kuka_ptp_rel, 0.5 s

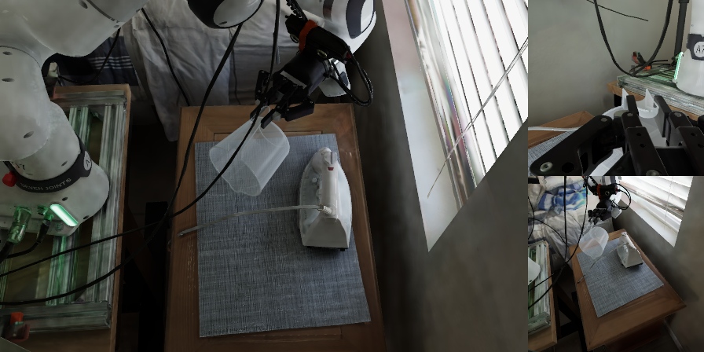R joints 18 57 13 -86 -29 52 -5, 363 84 233, -68 -73 -1, -73 68 1, 21. Camera 331 -498 1036, 3 49 -87, 100 -7 0

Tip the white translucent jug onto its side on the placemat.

PTP_REL {A1 0.79, A2 7.53, A3 -0.48, A4 7.02, A5 -0.90, A6 0.21, A7 0.01}
GRIP(0.2)
